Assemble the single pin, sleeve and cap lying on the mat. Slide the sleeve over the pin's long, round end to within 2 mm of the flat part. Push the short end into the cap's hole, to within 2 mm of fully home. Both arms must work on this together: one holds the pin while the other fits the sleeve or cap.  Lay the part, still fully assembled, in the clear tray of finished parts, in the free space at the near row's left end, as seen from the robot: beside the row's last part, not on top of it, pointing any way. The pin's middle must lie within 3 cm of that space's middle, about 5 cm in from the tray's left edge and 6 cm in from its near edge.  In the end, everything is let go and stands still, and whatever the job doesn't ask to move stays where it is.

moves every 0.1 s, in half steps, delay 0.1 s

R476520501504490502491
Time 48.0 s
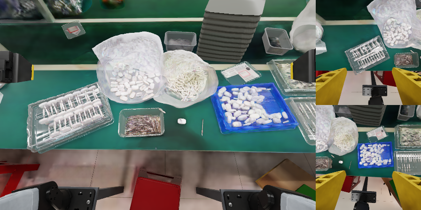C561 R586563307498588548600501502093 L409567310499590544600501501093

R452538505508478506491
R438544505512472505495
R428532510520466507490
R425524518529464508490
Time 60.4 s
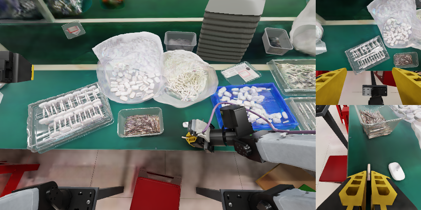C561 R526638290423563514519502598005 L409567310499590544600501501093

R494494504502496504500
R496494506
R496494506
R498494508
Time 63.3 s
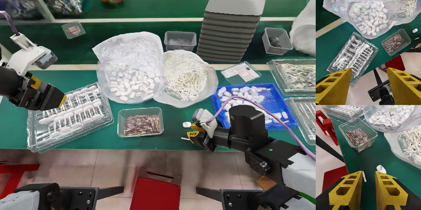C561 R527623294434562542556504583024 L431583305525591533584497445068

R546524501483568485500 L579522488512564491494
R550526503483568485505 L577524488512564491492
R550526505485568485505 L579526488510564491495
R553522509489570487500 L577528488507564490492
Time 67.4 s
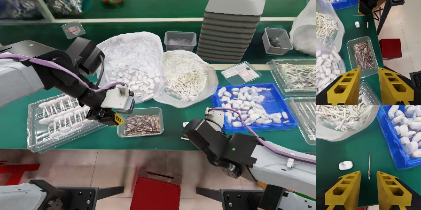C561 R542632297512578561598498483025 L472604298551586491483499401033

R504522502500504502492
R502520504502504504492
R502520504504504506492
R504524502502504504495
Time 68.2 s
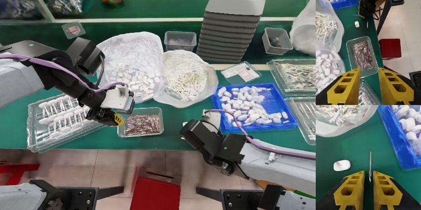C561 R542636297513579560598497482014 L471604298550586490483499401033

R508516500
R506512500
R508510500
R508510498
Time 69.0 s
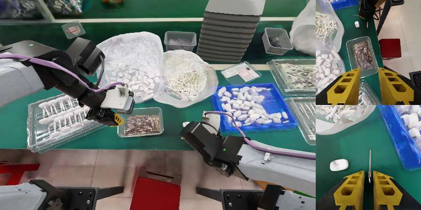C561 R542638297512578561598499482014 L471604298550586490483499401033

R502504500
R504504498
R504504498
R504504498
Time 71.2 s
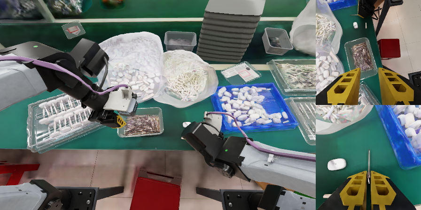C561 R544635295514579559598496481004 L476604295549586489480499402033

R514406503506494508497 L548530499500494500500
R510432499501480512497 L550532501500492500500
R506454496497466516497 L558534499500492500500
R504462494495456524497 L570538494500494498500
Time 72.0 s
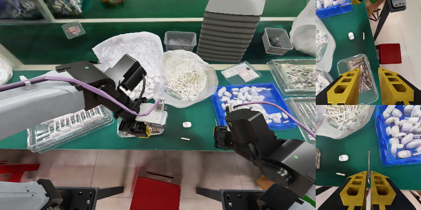C561 R553624292488584553599514500004 L495613290548587487480496402033

R477470485502432530497 L576534500504492496500
R477468483504432532497 L578530502504492494500
R477466483506430534497 L580524505506492494500
R475458485508428536497 L583522509508494492500
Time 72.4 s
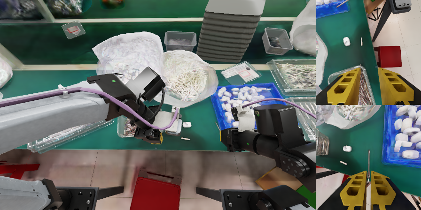C561 R556624289467585541594528518004 L504620287545588485480494402033

R475452489510428535497 L583518513509494489500
R476446495514428537497 L575522518509494489500
R478444495518430537497 L567526518507494490500
R478448499522446529497 L553514521507494490500
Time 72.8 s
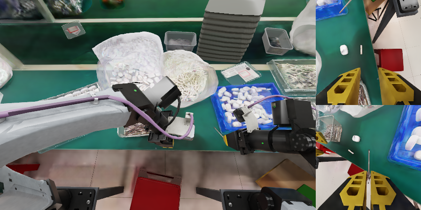C561 R557623286445581523581545537004 L512625286545588486481494402033

R480448499522450529497 L547514521507496490500
R486452499522456527497 L543512522507496490500
R492458502517460525497 L543516522507496490500
R490460503519470521497 L537512516508498492500
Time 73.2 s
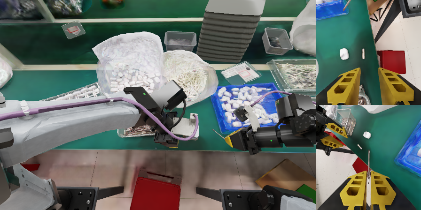C561 R557621285433573510566554552004 L516629288546588487482494402033

R490462503519472519497 L535508516508498492500
R492464504517476517497 L535504516507498490500
R494466506515478517497 L535506518507498490500
R496466506513480517497 L535510516507498490500
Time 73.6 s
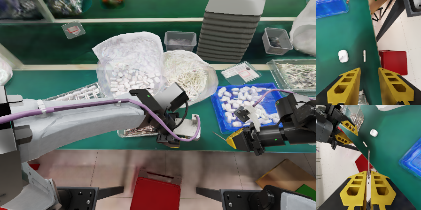C561 R557620283429570503559556558004 L517631288546588487482495402033

R496466506513480519497 L535512514508498492500
R496468506513482517497 L535510514508498492500
R494470508513486515497 L531504514508498492500
R492470508515492513497 L529498514505498490500
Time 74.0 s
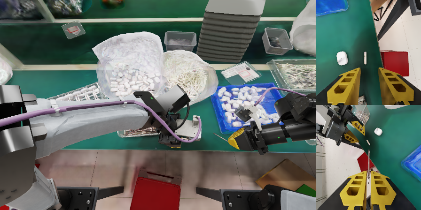C561 R557619283426567497551559562004 L518634288545588487482495402033

R493472512515496511497 L525494513505498490500
R493474514513498509497 L525494513505498490500
R493474514513500509497 L525494513506498492500
R495478512510500507497 L523494511506498492500
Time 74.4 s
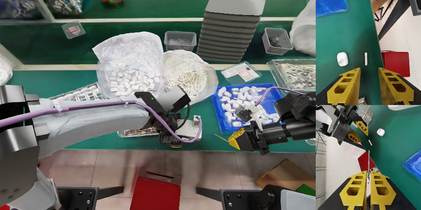C561 R557617283424565497548559565004 L519634289546588488483496402033

R496484508506500506497 L521494509506498492500
R498490504 L514496505504500494500
R500494502 L508500504
hold
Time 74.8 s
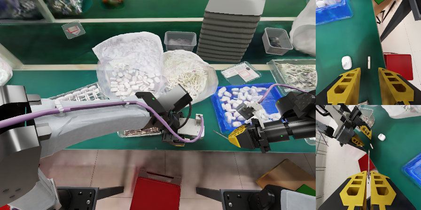C561 R556616284422563499547559566004 L522633290550586490483499401033

hold
hold
hold
hold
L502510498500500502483
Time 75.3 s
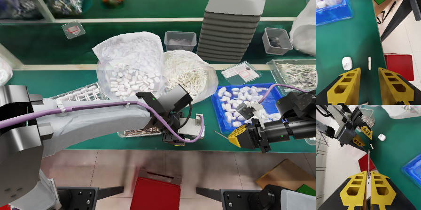C561 R556615284422563499547559566004 L522633290550586490483499401033

L504520498500500502483
L504518498500500502491
L506516498
L508512500
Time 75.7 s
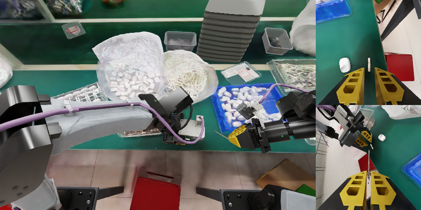C561 R556615284422563499547558566004 L523635290549587490483498402017

L510512499
L510514499
L510512501
L510510501
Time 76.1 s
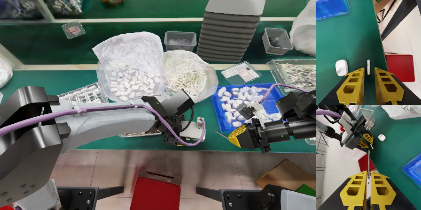C561 R556615284422563499547558566004 L524638289548587489483498402017

L508508504
L506506504
L502506504
L502508502
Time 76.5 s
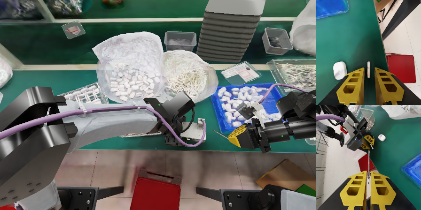C561 R556615284422563499547558566004 L525639289549587490483498402017

L500508502
L498508500
L498506500
L496506498
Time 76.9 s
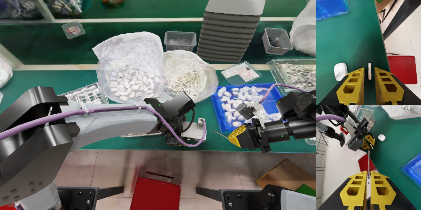C561 R556615284422563499547558566004 L525639290550586490483499402017

L496506498
L496506498
L496506498
L496506498
L496506498
L496504496
L496504496
L496504496
L496504496
L496504498498500500495
L496504498498500500495
L496504496498500502493
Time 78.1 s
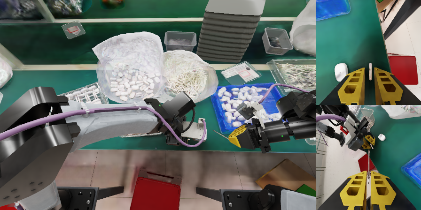C561 R556615284423563499547558566004 L525639290550586491483500401012

L494504496498500502494
L494504496498500502495
L494504496498500502495
L494504496498500502495
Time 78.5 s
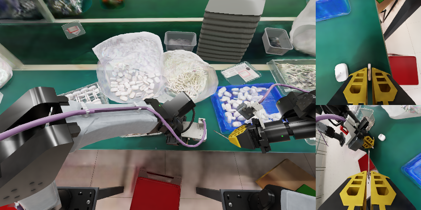C561 R556615284423563499547558566004 L525639290550586491483500401005

L494504496
L494504496498500502505
L494504496
L494504496
L494504496
L494504496
L494504496
L494504496
L494504496
L494504496
L494504496
L494504496
L494504496
L494504496
L494504496
R486502503 L494478498
R472504508 L494452498
R461508512 L494440506510508497500
R455510513 L497428514520516491500
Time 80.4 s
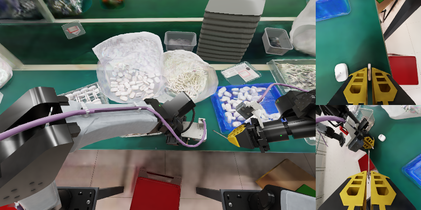C561 R554615285424565498547558567004 L525639289549587490483499401005

R457512512 L501420526533522484500
R459512512500506506497 L508414538545528477500
R463510514500506506497 L510416541551532473500
R465508514500504508497 L515416551554532469500
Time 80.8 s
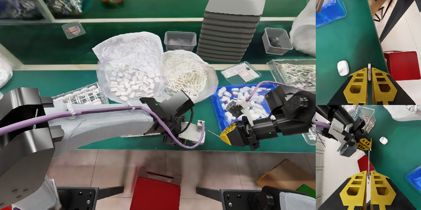C561 R549616286425566498549557566004 L523635289550587493472508404005

R469506516502504508497 L519414559556532467500
R471506514502502508497 L522410563558532465500
R473506512502502508497 L525408561558532465500
R474504509500500508497 L525408555554530467500
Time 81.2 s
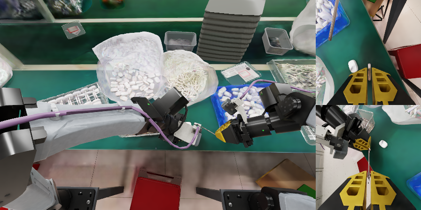C561 R546616288425566500550556566004 L522632293556583500460527412005

R476504507500500508497 L525412549548526469500
R480504505500500508497 L524418541538520472500
R480504505502500508497 L522420539537518474500
R480504505502498508497 L522418537534518472500
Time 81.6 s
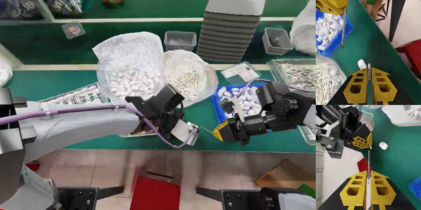C561 R545616289425566500550557565004 L522630297561579505454540421005

R480504505502498508497 L522416537536518472500
R480504505502498508497 L522414537536518470500
R482504505502498508497 L524416533532516472500
R482504505502498508497 L524420527527512474500
